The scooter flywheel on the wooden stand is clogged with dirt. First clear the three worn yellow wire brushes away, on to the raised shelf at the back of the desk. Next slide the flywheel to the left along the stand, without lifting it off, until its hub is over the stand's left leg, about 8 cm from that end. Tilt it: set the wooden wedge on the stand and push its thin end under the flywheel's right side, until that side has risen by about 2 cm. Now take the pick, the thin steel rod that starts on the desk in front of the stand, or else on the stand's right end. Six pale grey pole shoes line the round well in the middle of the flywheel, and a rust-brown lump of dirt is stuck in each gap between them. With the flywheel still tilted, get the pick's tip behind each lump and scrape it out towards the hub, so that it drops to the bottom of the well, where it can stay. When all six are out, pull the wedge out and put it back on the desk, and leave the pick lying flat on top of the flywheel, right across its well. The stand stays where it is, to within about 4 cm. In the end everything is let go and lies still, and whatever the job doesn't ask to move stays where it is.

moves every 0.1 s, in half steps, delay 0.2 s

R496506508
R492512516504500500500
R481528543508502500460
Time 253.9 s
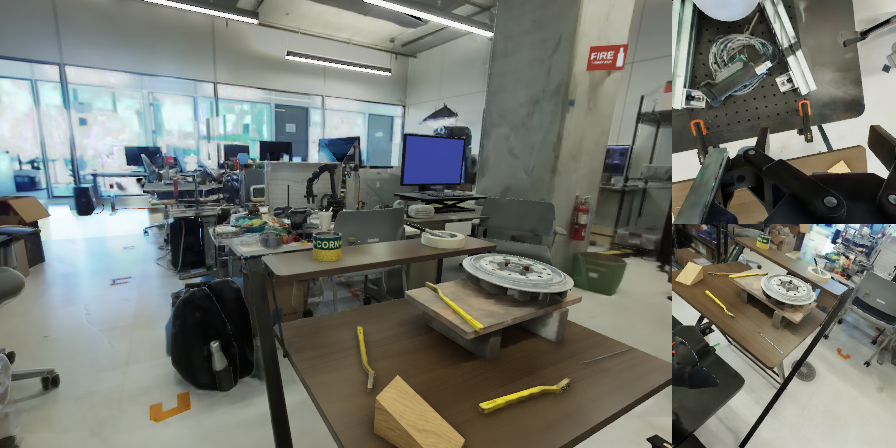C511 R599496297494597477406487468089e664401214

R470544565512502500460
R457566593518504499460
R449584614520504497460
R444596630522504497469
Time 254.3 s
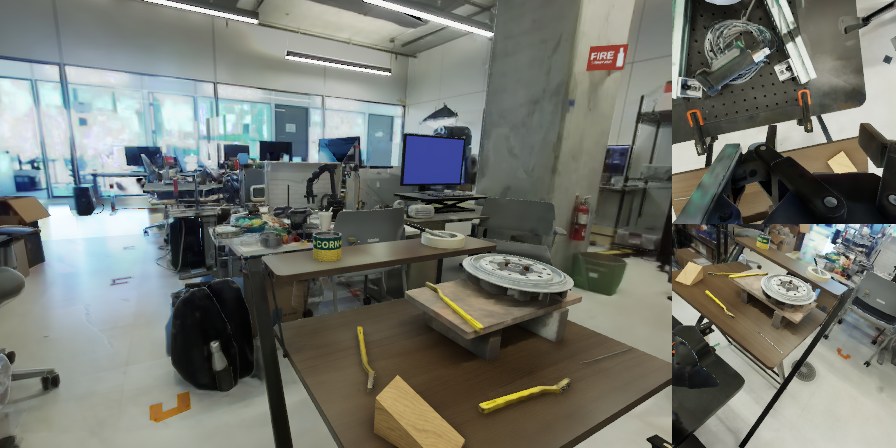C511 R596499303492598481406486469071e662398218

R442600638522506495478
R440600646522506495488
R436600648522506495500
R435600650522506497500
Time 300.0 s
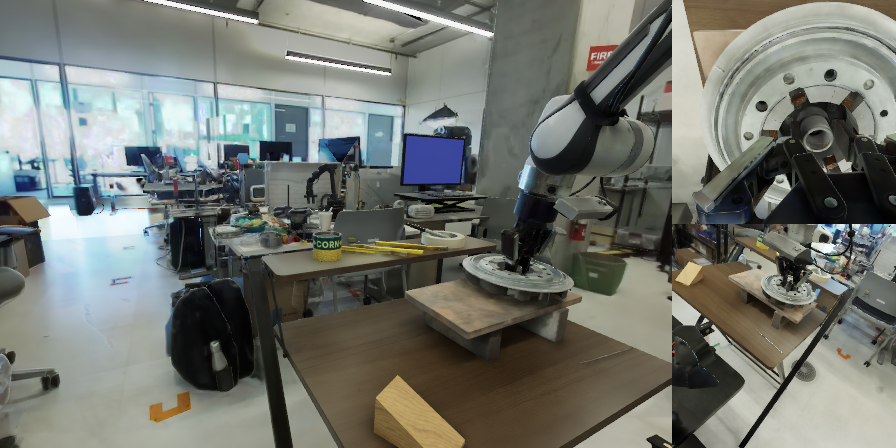C511 R598559418491599514411499454037e632429316

R502502500502500498463
R502502498502500498467
R502502496500500498473
R502502496500500498473
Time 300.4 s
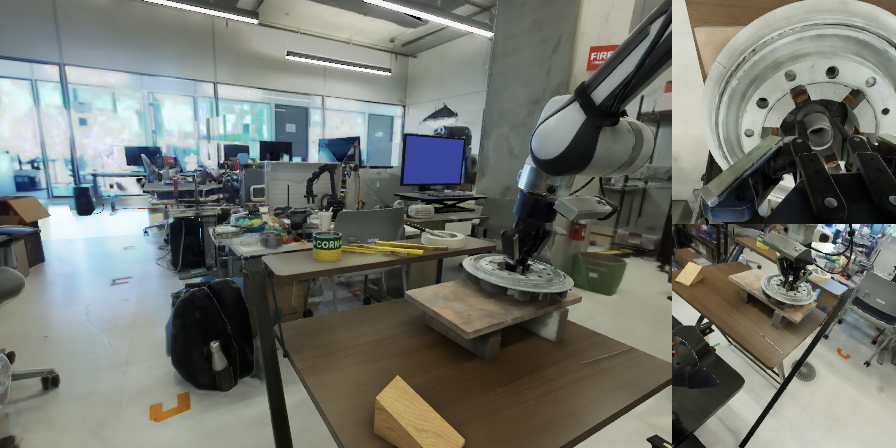C511 R598559418491598515412499453027e632429316

R502502496500500500473
R502502496
R502502496
R502502496
R502502496
R504502496
R502502496
R502502496
R502502496
R502502496
R502502496
R502502496
R502502496
R494458516
R487412538
R483410535
R479408533
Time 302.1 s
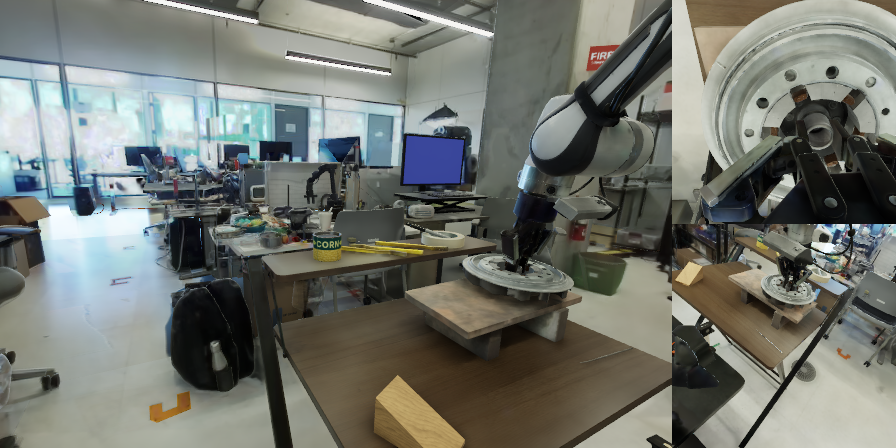C511 R598559418491599515412499453027e632429316

R473410529
R467410527
R461412523506500502490
R457414517506500502490
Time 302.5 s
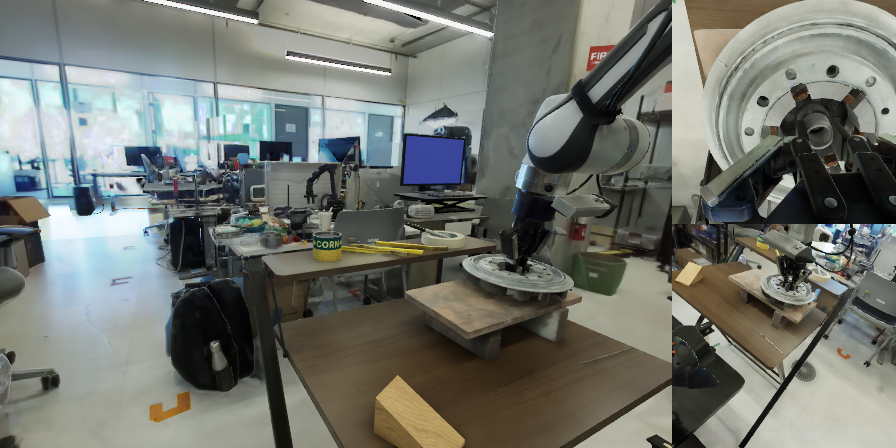C511 R598558418492599513412499453027e632429316

R454408515506500502490
R456410513506500502490
R460412513506500502490
R464414511506500502490
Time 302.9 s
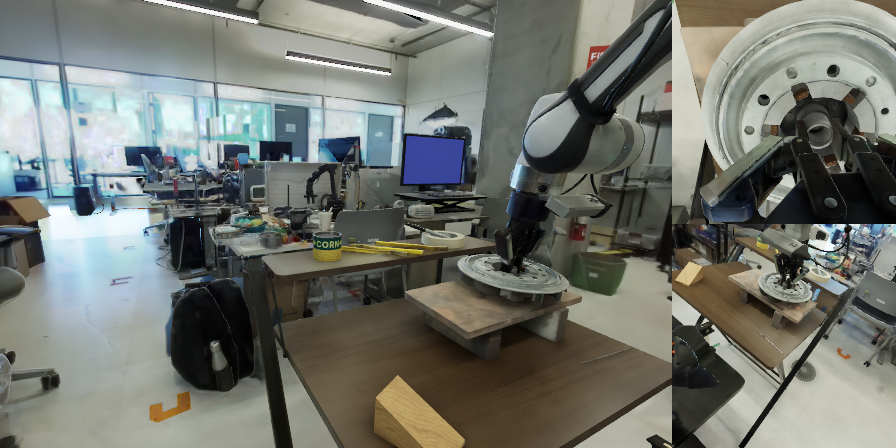C511 R595558417493599513412499453027e630429316

R468410513506500502490
R470412511506500502490
R472412511506500502490
R476412513506498502490
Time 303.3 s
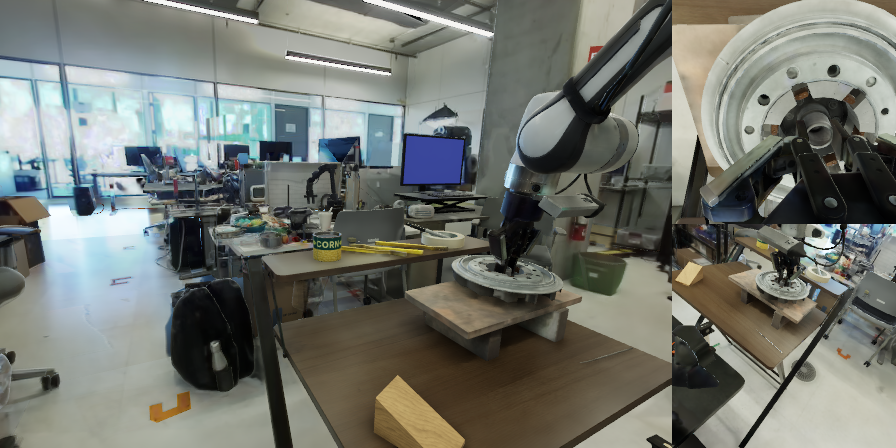C511 R591558416493599513411500454027e629429316

R478414515506498502490
R482416515506498502490
R482416515506500504490
R500500500500500500490
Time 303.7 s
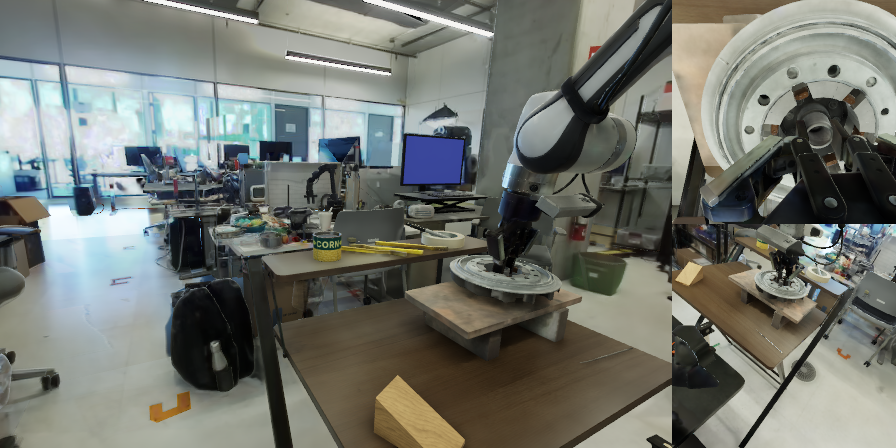C511 R590558415493599513411500454027e628429315

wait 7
R489458524504500502490
R477416549506500504490
R473412545506500504490
R469410543506500504490
R465412537506500504490
R463414531506500504490
R459416525506500504490
R457420521506500504490
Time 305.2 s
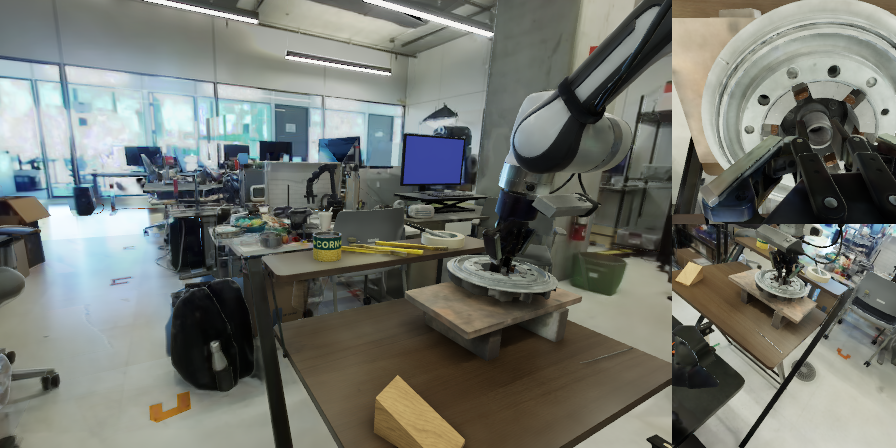C511 R588558416493599513412500453027e627429316

R450422516506500502490
R446424512506500502490
R442424508506500502490
R440424504506500504490
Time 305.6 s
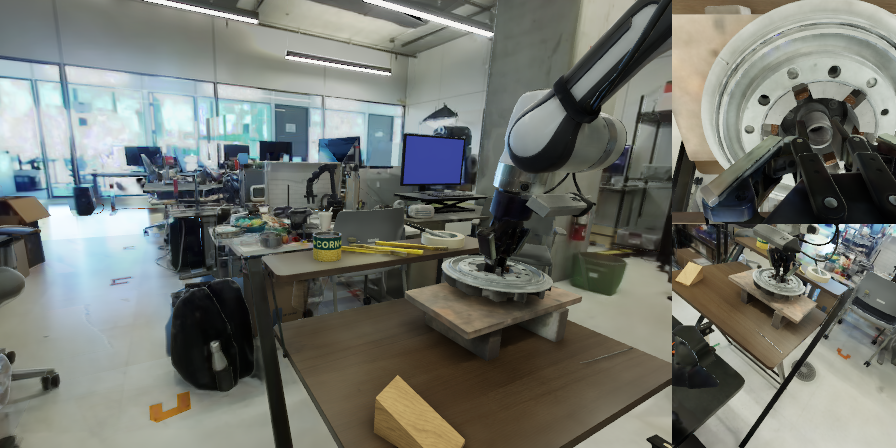C511 R585558415493599513412500453027e626429315

R442426502506500504490
R442428500506500504490
R442428498506500504490
R440432496506500504490
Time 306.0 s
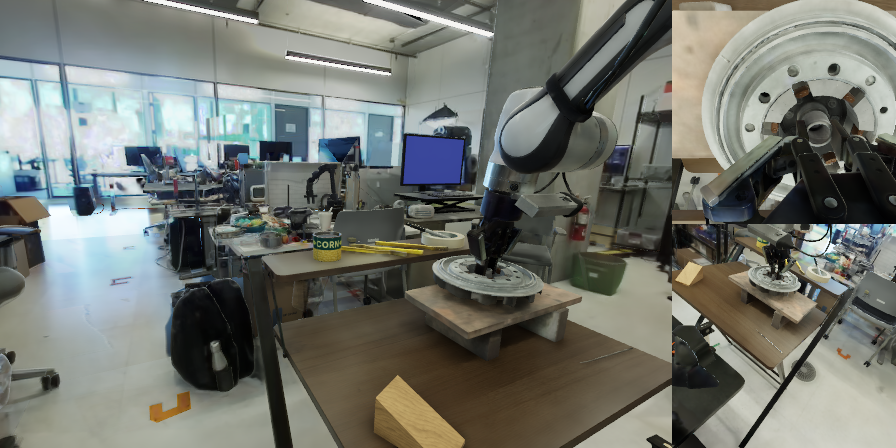C511 R579558413493599513412500453026e623429314

R440432494506500504490
R438434492506500504490
R448436496504500504490
R450436496504500504490
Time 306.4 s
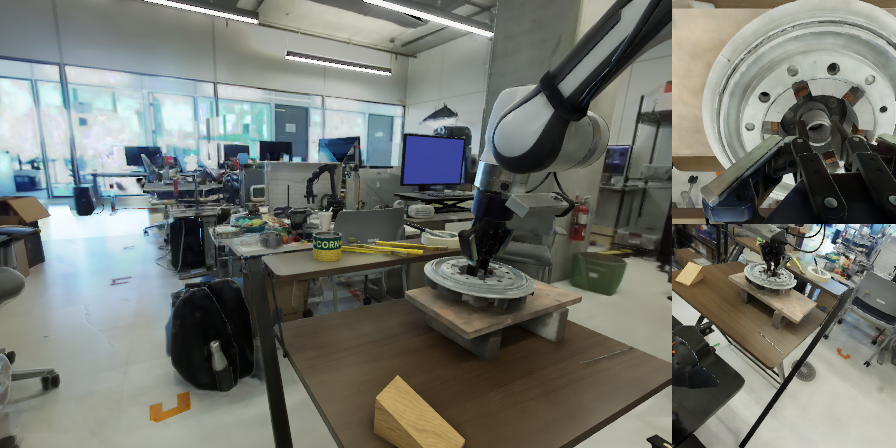C511 R574557410494599513412501453026e621429313

R452438495504500504490
R454432495504500504490
R458432497504500504490
R458428497504500504490
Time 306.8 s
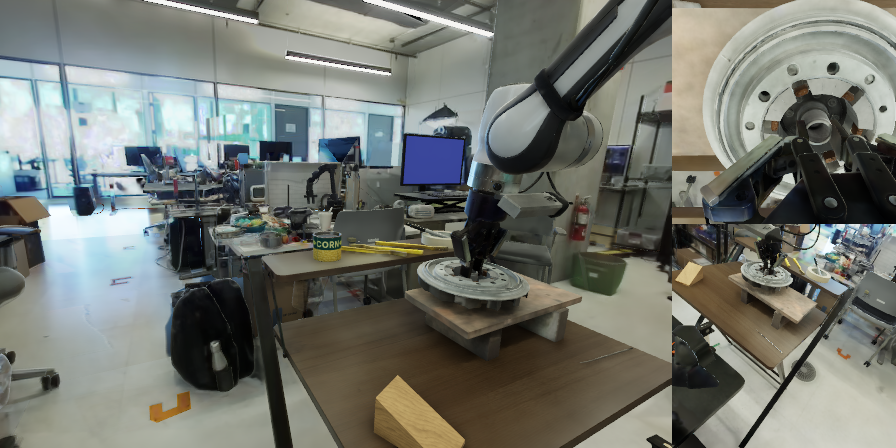C511 R570557409494599513412501453026e619429313

R460428497504500504490
R460424497504500504490
R460420497504500506490
R464422499504500506490
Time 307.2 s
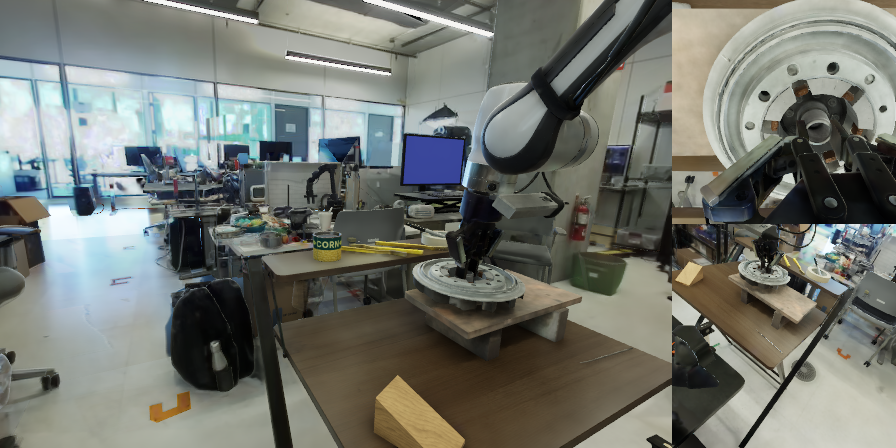C511 R567557407494599513412501453026e618429312

R470422503504500506490
R474424507504500504490
R478422509504500504490
R478422509504500504490
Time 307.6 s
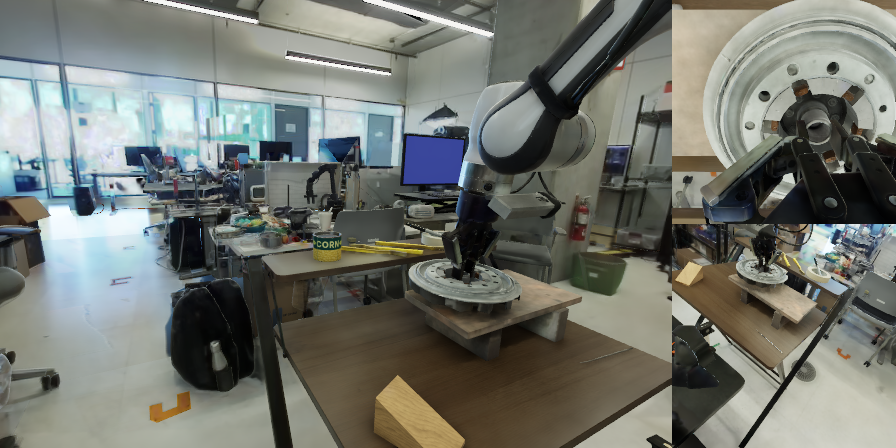C511 R565557406494599513412501453026e617429311

R500500500500500500490
hold
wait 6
R496470506502500502490
R492434510504500506490
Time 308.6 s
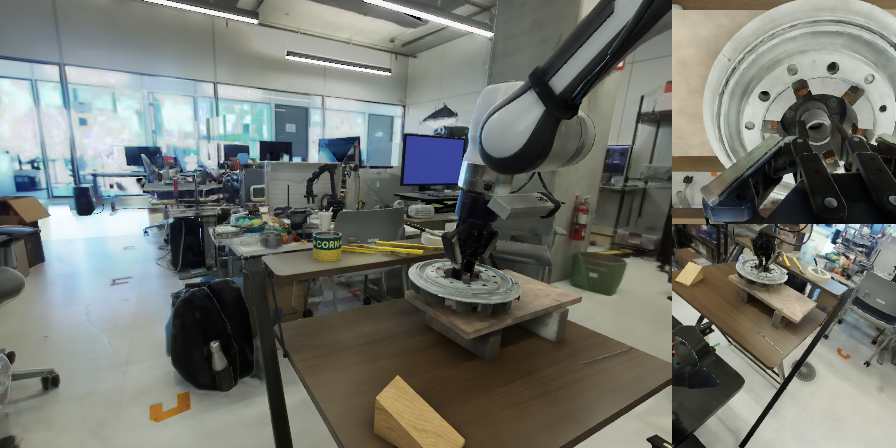C511 R565557406494599513412501453026e617428311

R492432504504500506490
R494432498504500506490
R494434492504500506490
R494438488504500506490
R496438488504500504490
R498442486504500504490
R500442484
R501444482
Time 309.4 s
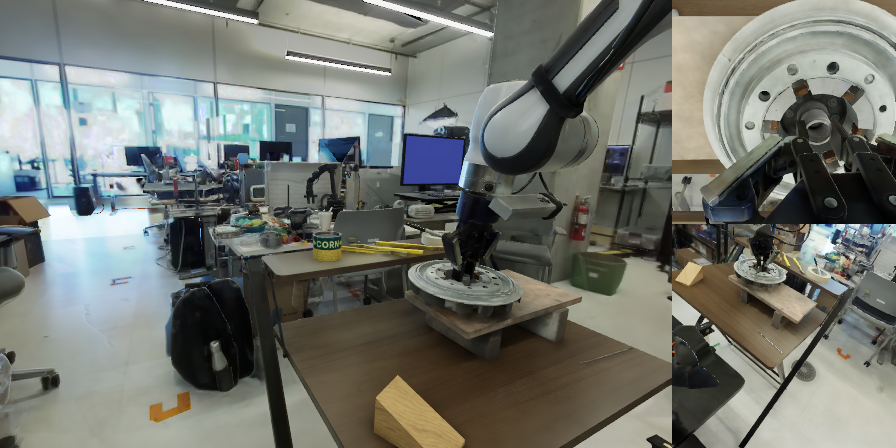C511 R564557404493599513412500453026e617428311

R502444486
R502444490
R500442494
R500438496
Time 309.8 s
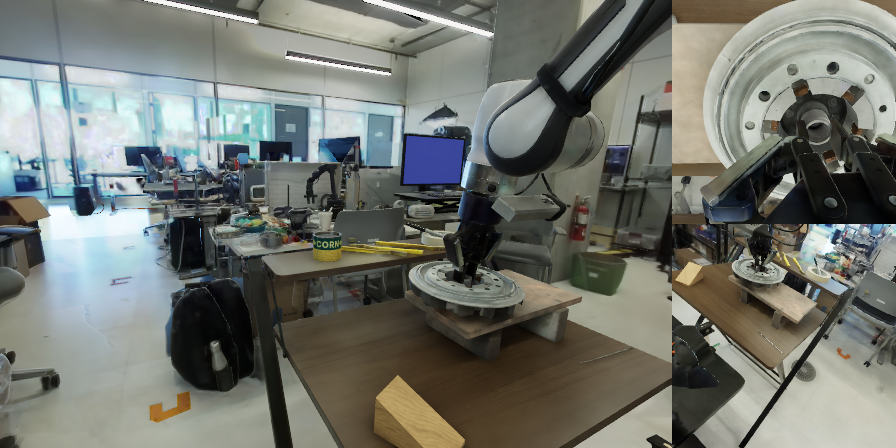C511 R564557402493599514412500453026e618426310

R500442498
R500500500500500500490
R500500500
hold
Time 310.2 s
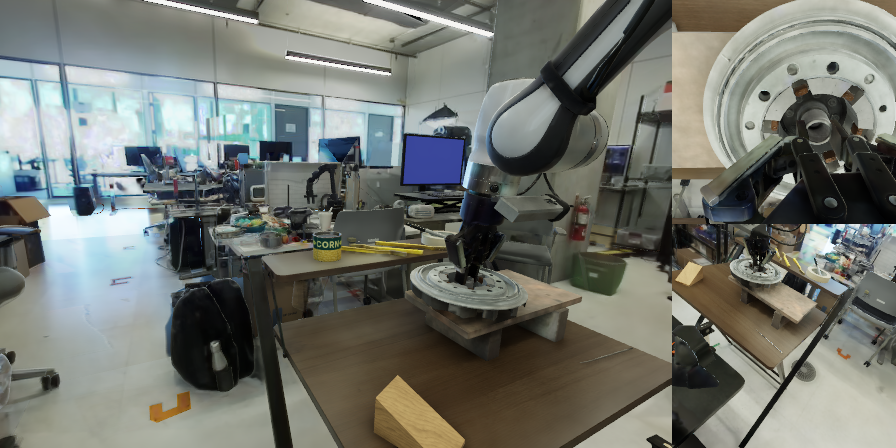C511 R564558400493599513412500453026e618426310

hold
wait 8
R500498504500500500514
R500498504500500500511
R500498504500500500511
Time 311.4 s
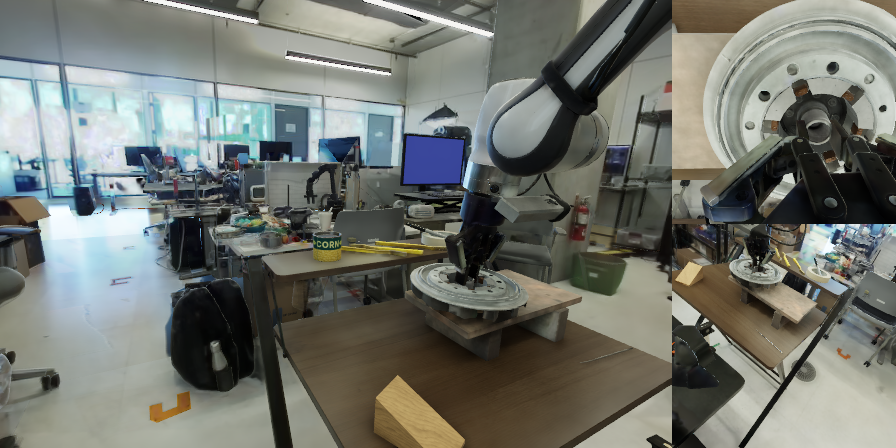C511 R564558400493599513412500453026e618425309

R504508496
R508520490
R508526486494500496500
R508526488494500498500
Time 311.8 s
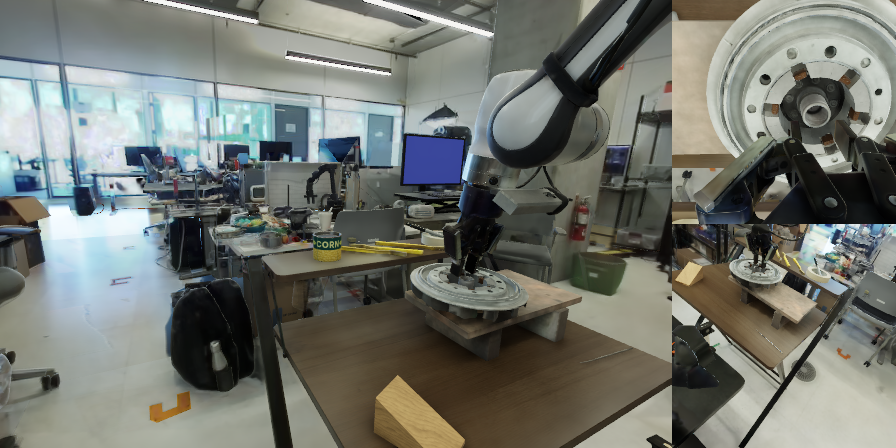C511 R563554402492598516412500453037e618424309

R506522492
R504514496
R502506500
hold
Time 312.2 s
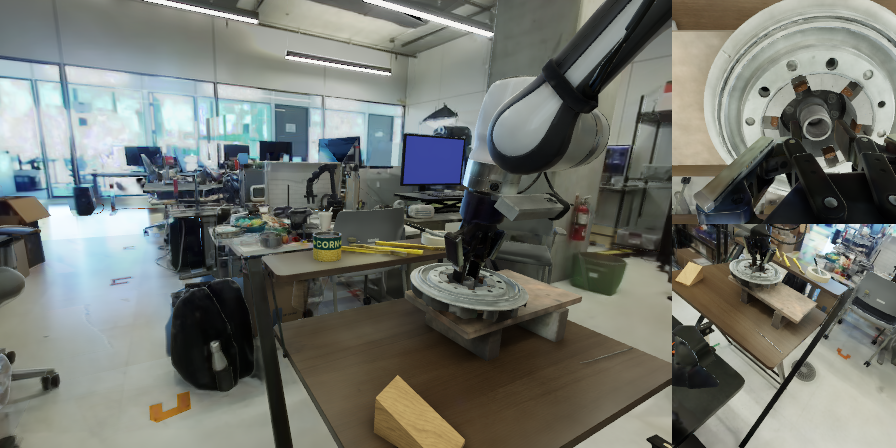C511 R564557400493599513412500453037e618425309

R498482504
R498468504
R490444494498498498500
R485422482496496496500
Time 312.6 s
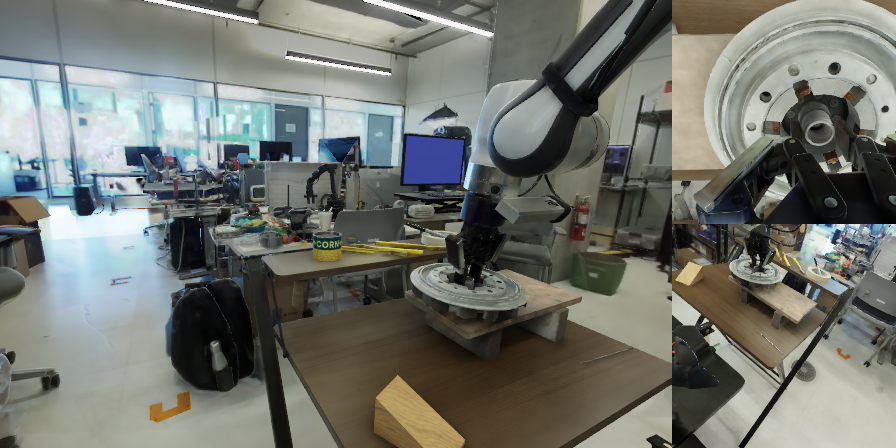C511 R565558400493599513412500453037e618426310

R465422453492490492500
R448430430490484488500
R427466398483478482500
R410498377481474477500
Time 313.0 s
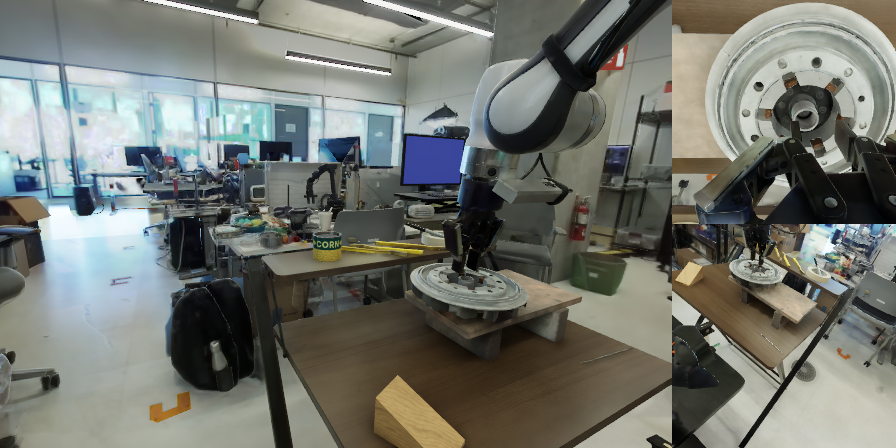C511 R562550397495599510413500451037e618422307

R400522365479472475540
R396534365477472475540
R394542371475472475540
R394548379475474477536
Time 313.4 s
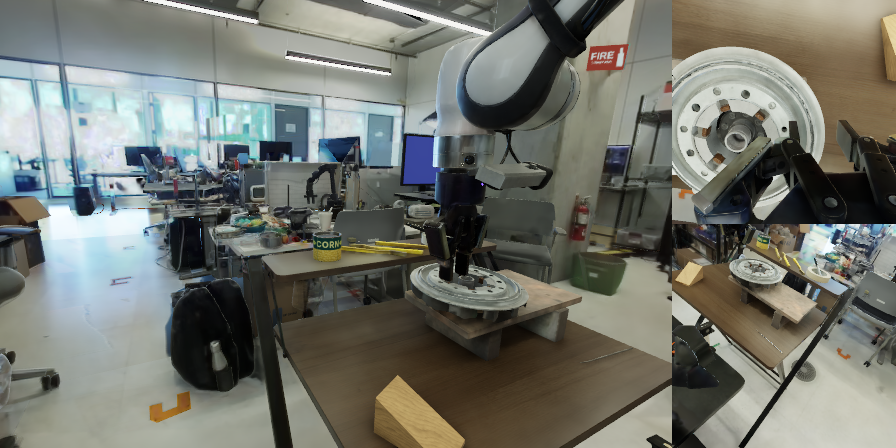C511 R549549377505600498420503440045e612421302

R395556389475474479528
R395562395475476481519
R409568415479480483510
R422572434484482486500e424598500
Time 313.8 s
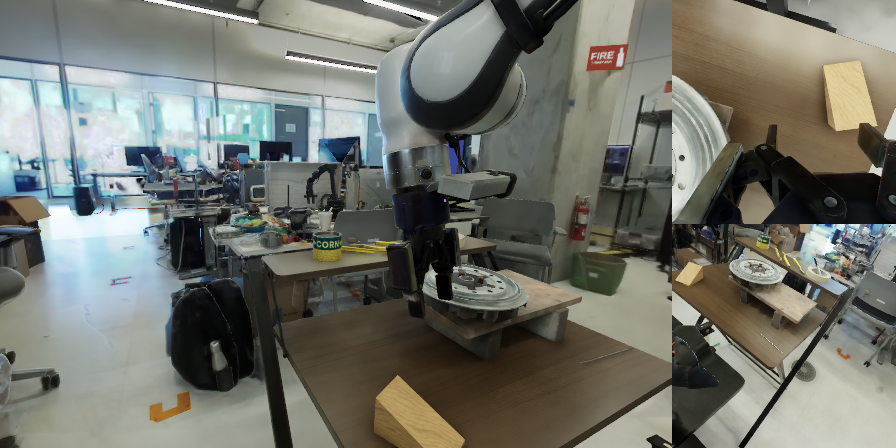C511 R534554356518597485430502428079e602427301

R447568466492488490500
R464560487496492494500
R480538505
R488520512
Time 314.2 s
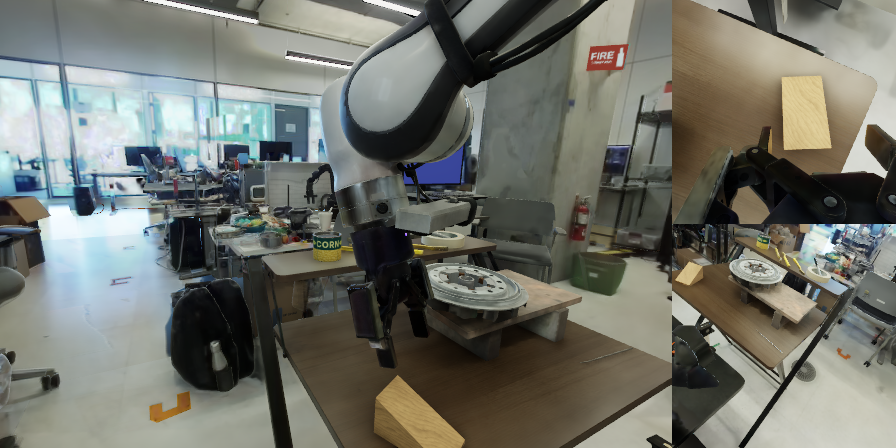C511 R525564343526594479436500423085e594437301

R492508514
R492502510
R492502508
R494504504
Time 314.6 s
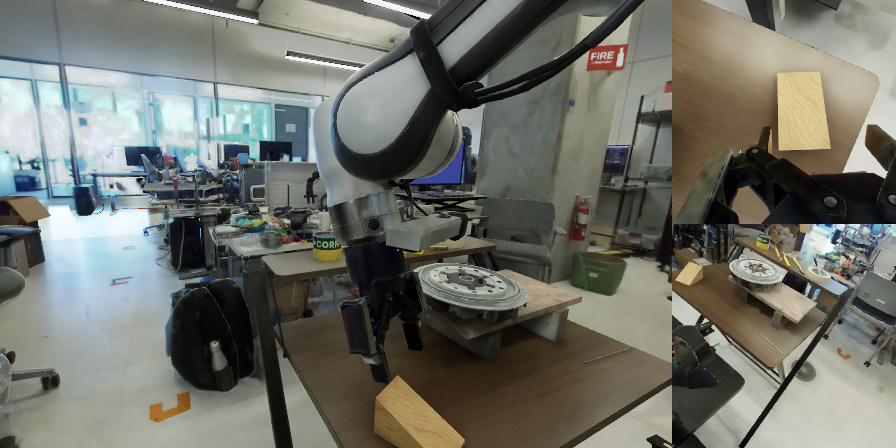C511 R523567344526594478436500423085e592442302

R494504500
R498504498
hold
hold
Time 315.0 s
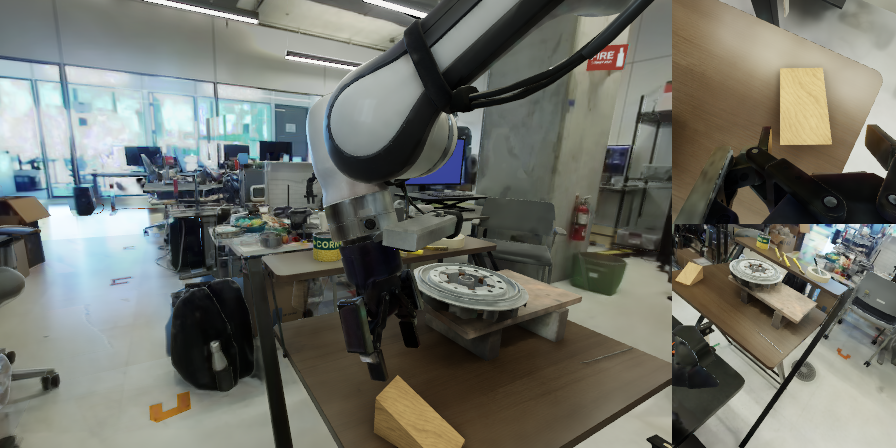C511 R523567345527594480438501422085e591442301

hold
hold
hold
hold
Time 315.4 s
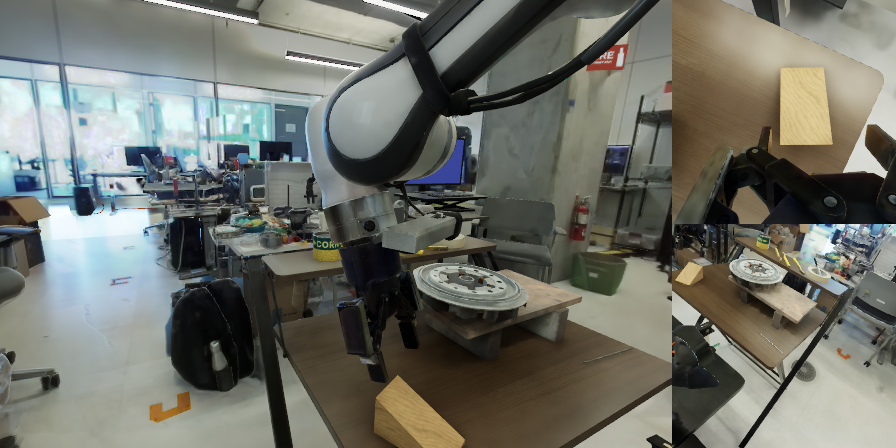C511 R523567345528594480438501421085e590443301

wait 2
R502506502
R504512504
R506534508498502502500
R508554510
R504572510
R498582510
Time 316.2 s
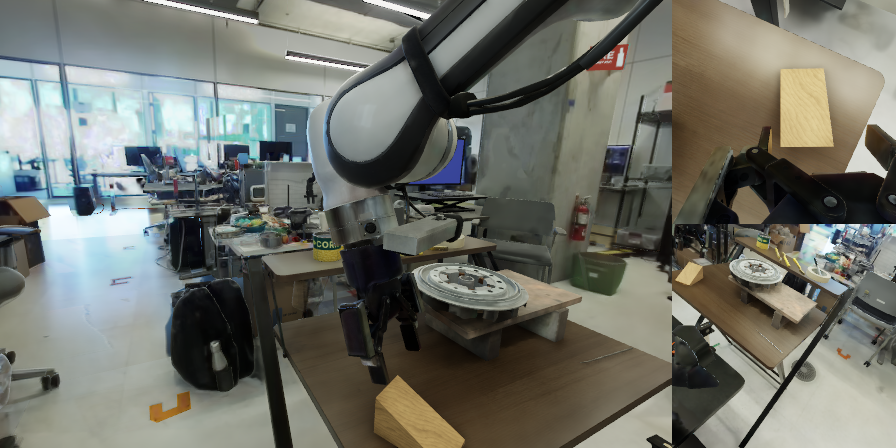C511 R524569344528594479438501422085e590444301

R492578510
R488570510
R486552512
R486538512
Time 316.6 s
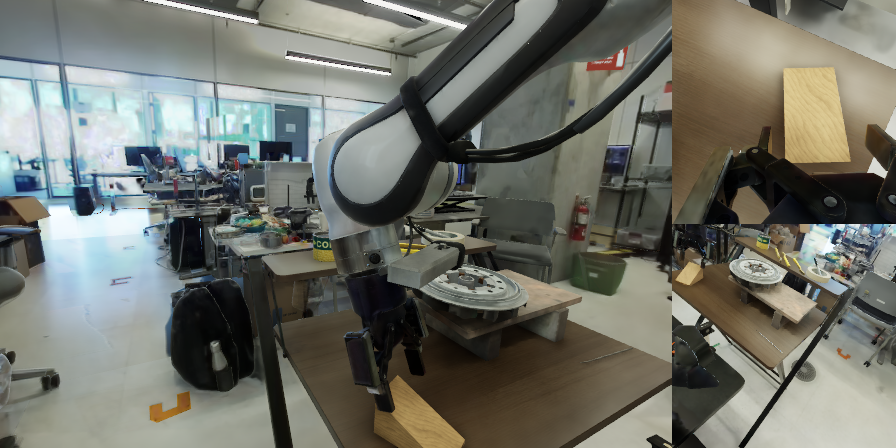C511 R525577344528593477437500422085e589449303

R486524512
R488514512504500504500
R488510510
R490508508
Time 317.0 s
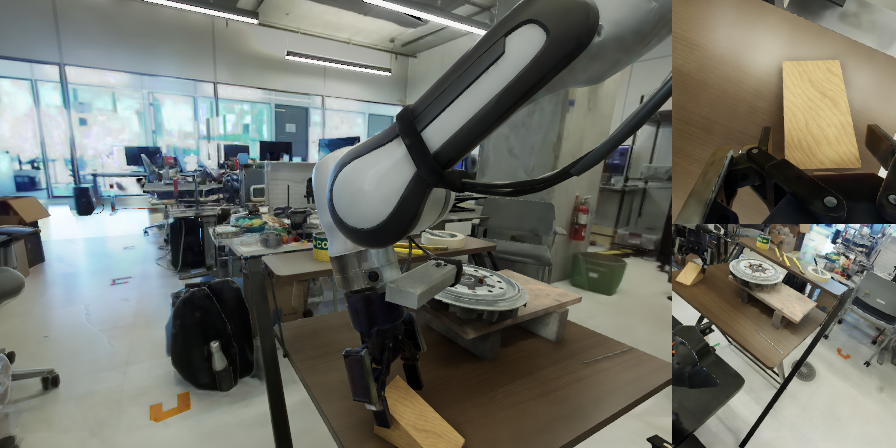C511 R525583345528593476437499422085e588453304

R492506508504500504460
R492502506504500504460
R494502506504500502460
R496502504504500502460
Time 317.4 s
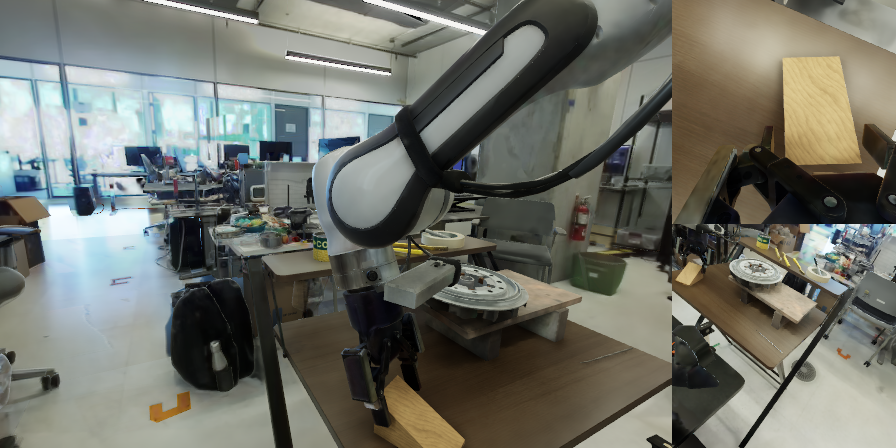C511 R524583345527593477437499423077e588453304

R496502504504498502460
R496502504504498502460
R496502504504498502460
R496502504504498502460
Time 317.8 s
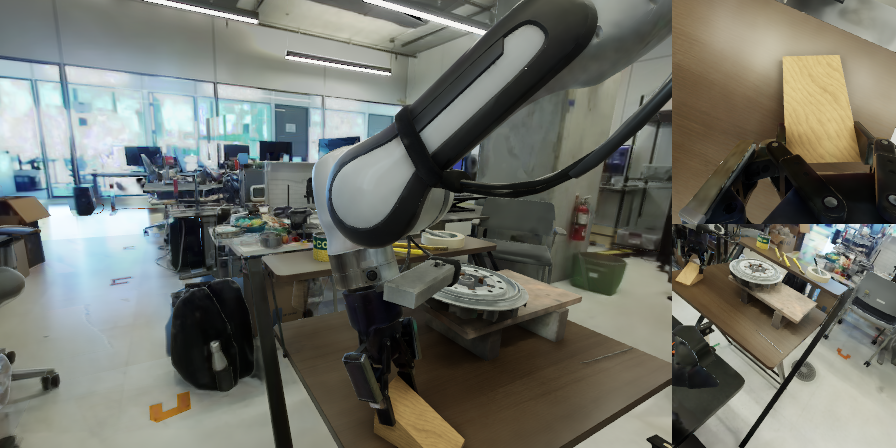C511 R524583345527593477437499423061e588453304

R496502504
R496502504
hold
R504502500
